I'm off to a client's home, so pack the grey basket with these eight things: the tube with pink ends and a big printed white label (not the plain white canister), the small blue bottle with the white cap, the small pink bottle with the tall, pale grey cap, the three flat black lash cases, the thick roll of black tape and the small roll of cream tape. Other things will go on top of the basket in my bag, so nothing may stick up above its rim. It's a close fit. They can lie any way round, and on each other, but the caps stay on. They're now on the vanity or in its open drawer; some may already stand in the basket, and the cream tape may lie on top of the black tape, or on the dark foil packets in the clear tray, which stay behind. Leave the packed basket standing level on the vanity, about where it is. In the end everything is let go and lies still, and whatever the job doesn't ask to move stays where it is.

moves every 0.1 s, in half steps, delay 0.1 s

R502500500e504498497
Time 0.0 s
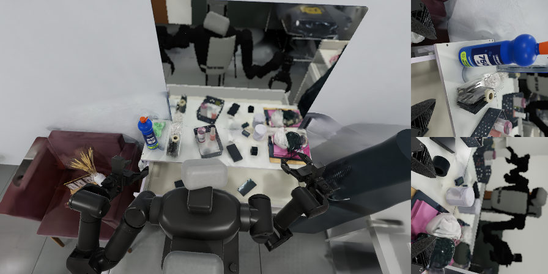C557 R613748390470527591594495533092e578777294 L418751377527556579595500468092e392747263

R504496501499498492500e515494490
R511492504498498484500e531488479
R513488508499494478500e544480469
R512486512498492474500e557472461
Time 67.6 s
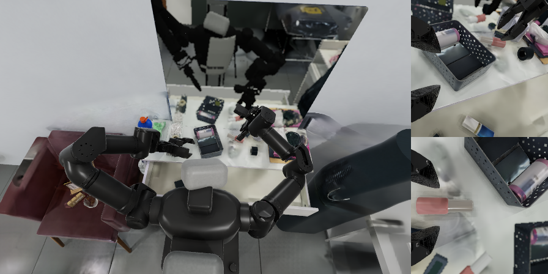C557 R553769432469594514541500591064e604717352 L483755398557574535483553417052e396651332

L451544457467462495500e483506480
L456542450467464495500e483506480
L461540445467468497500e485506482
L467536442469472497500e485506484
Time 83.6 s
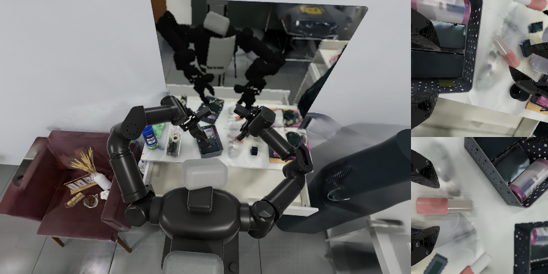C557 R553769432469594514541500591064e604717352 L506760414552585496531477408064e423660362

L374498550517452516500e463450445
L343494544517442520500e455446432
L329492530513438520500e454450426
L338490513511442517500e459458427
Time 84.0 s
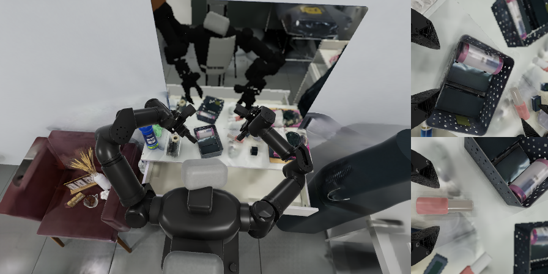C557 R553769432469594514541500591064e604717352 L472759423534590527571494430064e415651350

L366490498508452513500e466470438
L416494493505470509500e478482459
L467496497503488504500e491494483
L496498499
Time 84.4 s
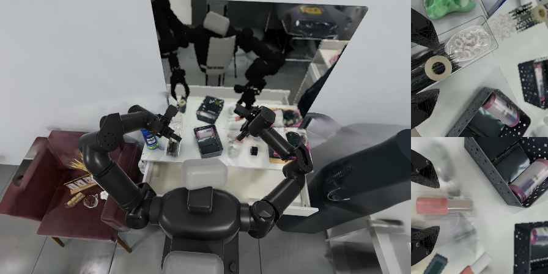C557 R553769432469594514541500591064e604717352 L458758422523591535583500444064e411647343

hold
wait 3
L503510504e499506508
L505534507e497516523
L507542505e498520527
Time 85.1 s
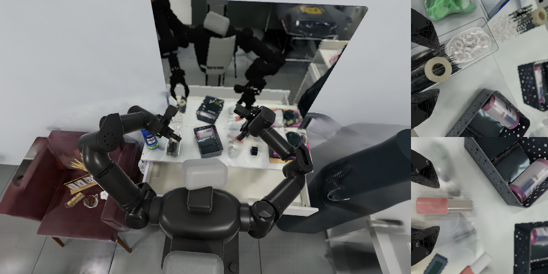C557 R553769432469594514541500591064e604717352 L458760424523590536583501444064e411648344

L504526497e498512516
L502508500
hold
hold
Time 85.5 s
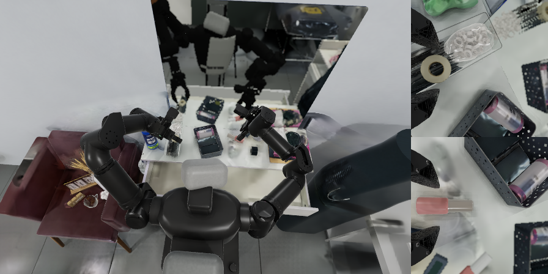C557 R553769432469594514541500591064e604717352 L459764423523591535583500444064e411650346

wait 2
L500500500500500500471
L500500500500500500471
L500500500500500500478
L500500500500500500489
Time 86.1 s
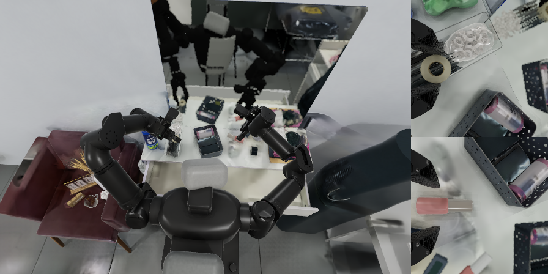C557 R553769432469594514541500591064e604717352 L459764423523591535583500444046e411649346

L500500500500500500489
L500500500500500500489
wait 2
L518476497
L536454495
L548440499
L550442496
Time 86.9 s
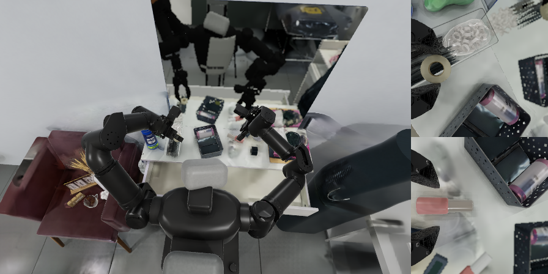C557 R553769432469594514541500591064e604717352 L466756422524591534583499444046e414647344

L530466497
L509486503
hold
hold
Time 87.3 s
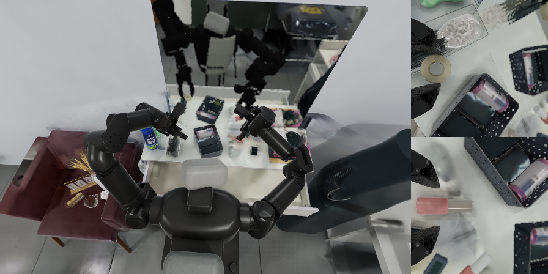C557 R553769432469594514541500591064e604717352 L468753421524591535583500444046e417646344

L514500502498506500490e503504508
L555506500496524499490e515514530
L607514496491546495490e531530558
L643520484485558492490e542548579
L660520474480562489490e550566589
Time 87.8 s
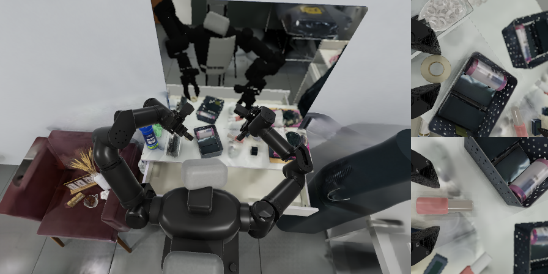C557 R553769432469594514541500591064e604717352 L490756419535592517558492419046e423653355

L659516466478558485490e552578587
L642510462477548483490e548586578
L616506466477536483490e542582564
L587502473479522485490e534570547
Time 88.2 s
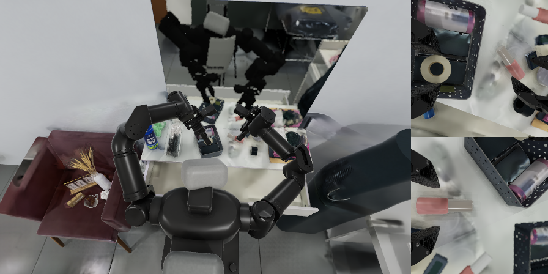C557 R553769432469594514541500591064e604717352 L515758413545589489528474408046e431666368

L554500484486512490490e520546527
L525498492493504495490e508520511
L508498499
hold
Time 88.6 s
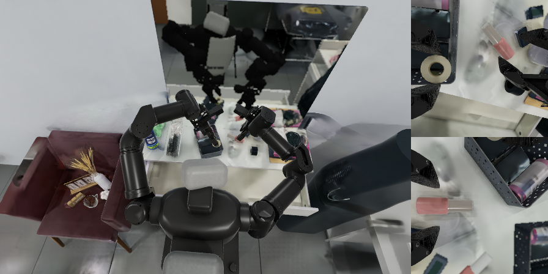C557 R553769432469594514541500591064e604717352 L519758411548586484525469408046e434673373

hold
hold
L502526500e497512507
L502572500e496536515
L497588494e494542517
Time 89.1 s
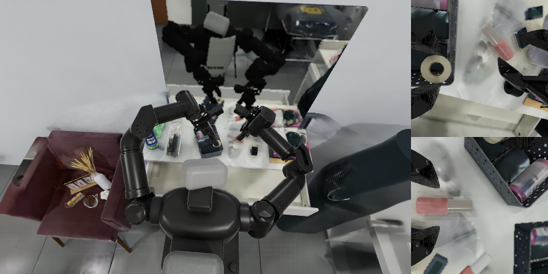C557 R553769432469594514541500591063e604717352 L521763412548586485525470408046e434675374

L493554491e495524509
L497514496
hold
hold
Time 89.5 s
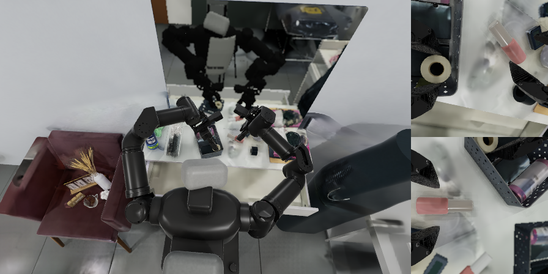C557 R553769432469594514541500591063e604717352 L520770411548586483525469408046e434679375

hold
L498500500502502500514
L498500500502502500507
hold
hold
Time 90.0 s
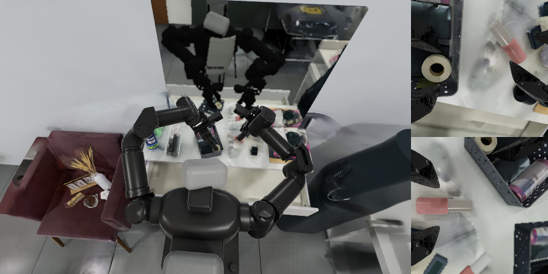C557 R553769432469594514541500591063e604717352 L520770411548586484524469408053e434678375

hold
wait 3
L492456503
L483410507
L492428511
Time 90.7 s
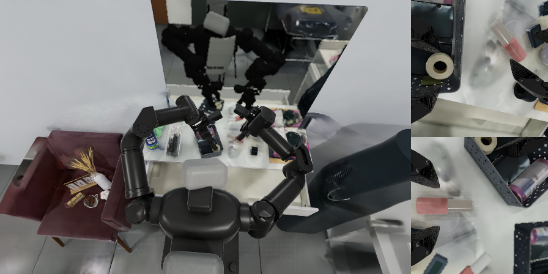C557 R553769432469594514541500591063e604717352 L517762410547586482524468408053e433676374

L500474510
hold
hold
L500504498502502500500e500500500
L497506496510512502500e497492496
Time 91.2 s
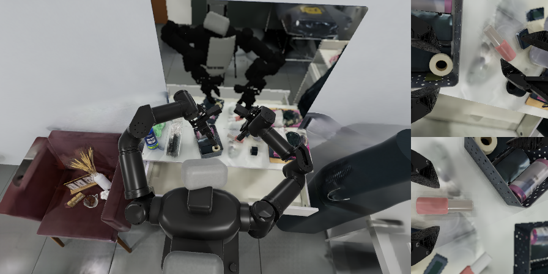C557 R553769432469594514541500591063e604717352 L518759412548586484523470407053e432672372

L497506492523528505500e492480489
L501502480533544503500e489470483
L500504462537556504500e485464478
L501506439535564507500e484462474
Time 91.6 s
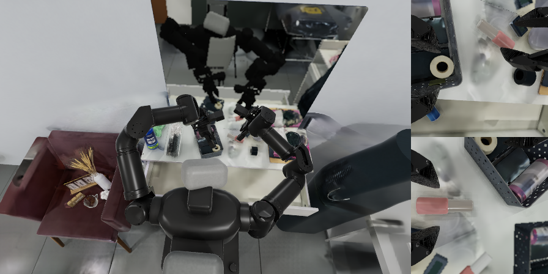C557 R553769432469594514541500591063e604717352 L517760409541591492495493400053e430667369

L499506415533572505500e484460472
L494510392529578506500e481460468
L481516375521578507500e481462468
L474518370515574506500e483468470
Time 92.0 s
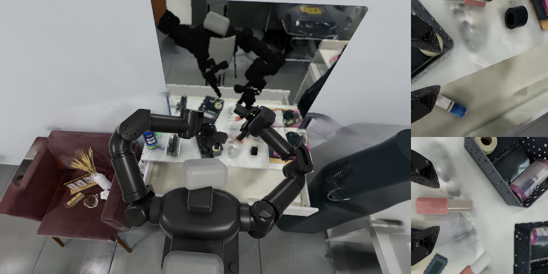C557 R553769432469594514541500591063e604717352 L516763386532594491437514423053e426660363

L466518382511562506500e484472474
L465516404505546507500e489480479
L477510439501528504500e494488487
L490504475500512502500e497494494
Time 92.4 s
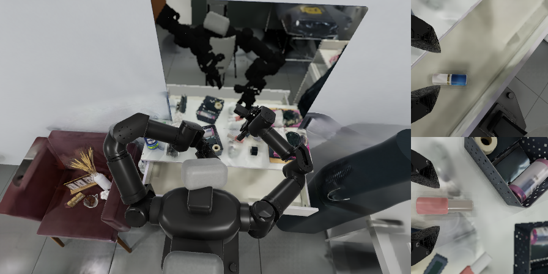C557 R553769432469594514541500591063e604717352 L511766370526596486418514444053e425656360

L497500494
hold
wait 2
L500514502e499510508
L499554508500498500500e507534531
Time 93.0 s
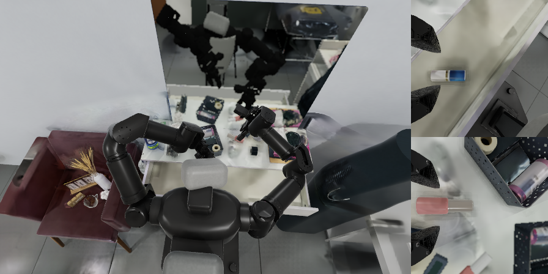C557 R553769432469594514541500591063e604717352 L510766370525596486417514446053e425658362

L500604510e517566556
L496638501e522592567
L496644488e524602565
L499624478e522594549
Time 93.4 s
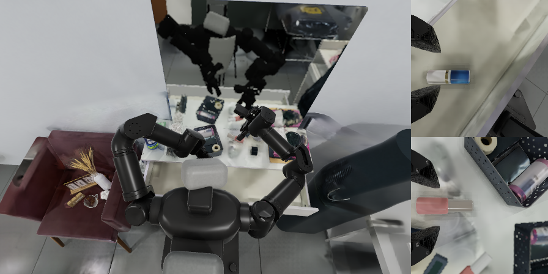C557 R553769432469594514541500591063e604717352 L510790372525596488418515445053e428670370

L499582480e513564530
L500534488e506528511
L502508498
hold
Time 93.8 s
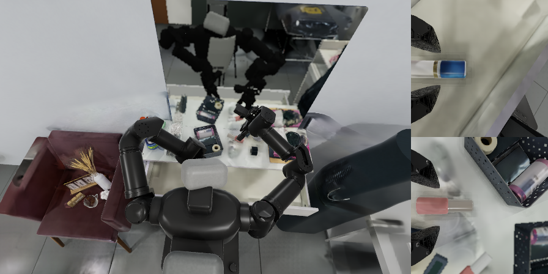C557 R553769432469594514541500591063e604717352 L510800369525596486418514445053e431682376

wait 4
L502526502e507518507
L508574501e527550518
L503588495e531560520
L497552490e516534510
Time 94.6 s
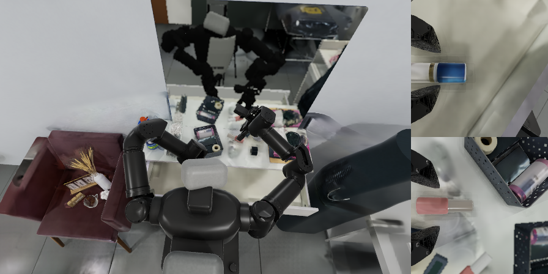C557 R553769432469594514541500591063e604717352 L512811369526596486418514445053e433686377

L498514498
hold
hold
hold
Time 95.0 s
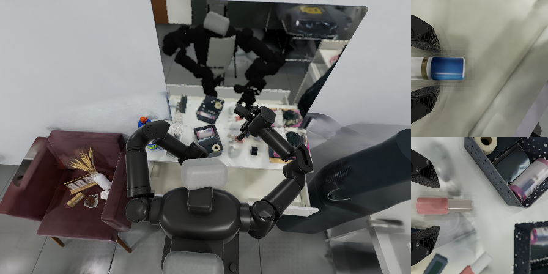C557 R553769432469594514541500591063e604717352 L512813369525596486418514445053e435689378

hold
L498500500500498500471
L498500500500498500471
L500500498500500500479
L500500498500500500489
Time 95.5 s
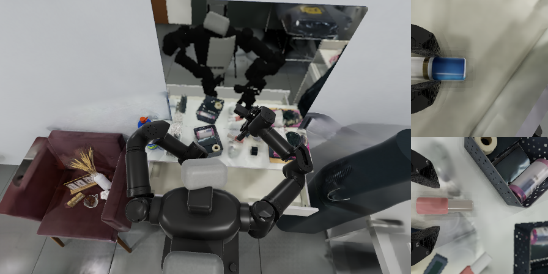C557 R553769432469594514541500591063e604717352 L512813370525596487418514444036e434688378

L500500498500500500489
L500500498500500500489
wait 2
L500454500
L500408500
L507382509
L505382507e453440471
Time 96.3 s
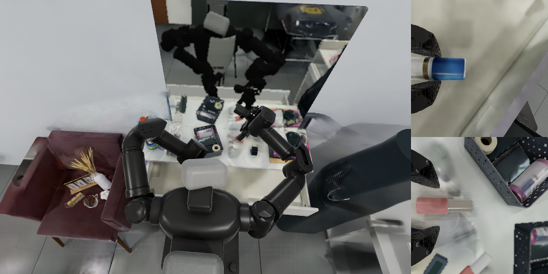C557 R553769432469594514541500591063e604717352 L511799369525596486418513444036e430680375

L505382505e452446467
L507380505
L506386525
L505392544
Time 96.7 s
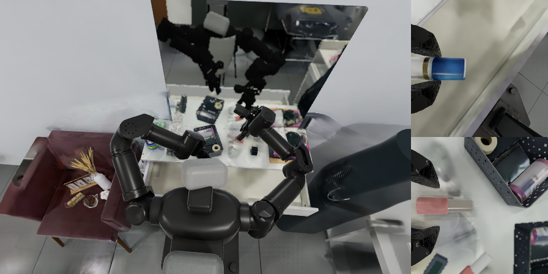C557 R553769432469594514541500591063e604717352 L511776369524596485417512445036e423670369

L502402568
L502408581
L502446556
L506478523
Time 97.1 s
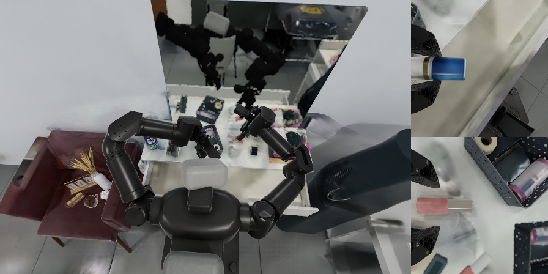C557 R553769432469594514541500591063e604717352 L511760382525596486418514444036e419665365

L500496502
hold
L500498502
L501498504
L501498504
L500498502
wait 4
L507498505500496498490e500502502
L521494519501488492490e503504504
L540490536500476486490e507506507
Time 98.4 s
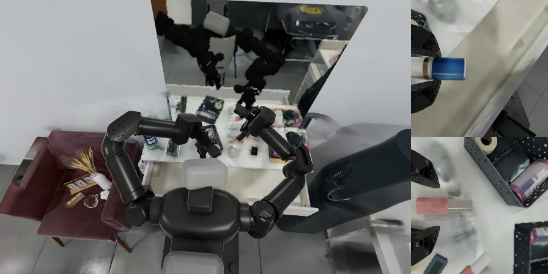C557 R553769432469594514541500591063e604717352 L513759384528595488421516441036e419665365

L553486555501464482490e514508510
L558482572503456479490e516510512
L553482585503450479490e520512513
L541484597505444481490e522514515
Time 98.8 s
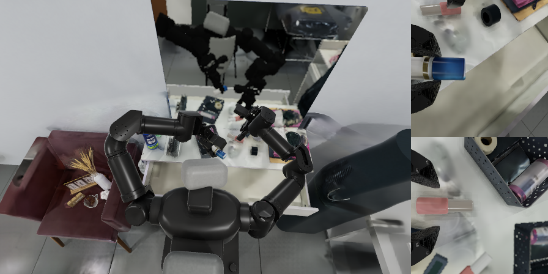C557 R553769432469594514541500591063e604717352 L524755399544590502447528420036e421667367

L523488600506440485490e522516515
L504496592505440491490e525516516
L486502581501442496490e525518516
L472508567500446502490e524518514
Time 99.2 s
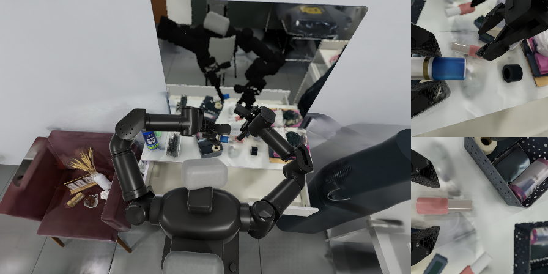C557 R553769432469594514541500591063e604717352 L524753419544586526489534407036e426670370

L459514551501452506490e524518514
L454516529500460510490e520518513
L451518513498466512490e520516511
L458514504496474513490e520514509
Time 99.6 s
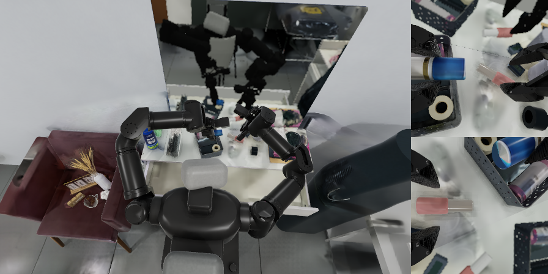C557 R553769432469594514541500591063e604717352 L514756427527588538517535408036e430673372

L463512498496482513490e515512508
L475508496497486509490e511510506
L487506494499492504490e507508505
L495504497e504504501
